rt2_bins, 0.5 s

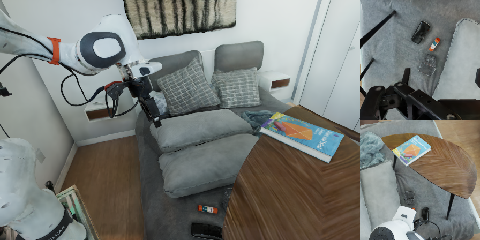R 405 -43 79, 9 -26 -96, 26 94 -23, 88. Camera 137 -508 404, 55 66 -51, 74 -67 -6

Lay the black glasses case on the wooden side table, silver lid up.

0 131 116 90 132 126 117 0
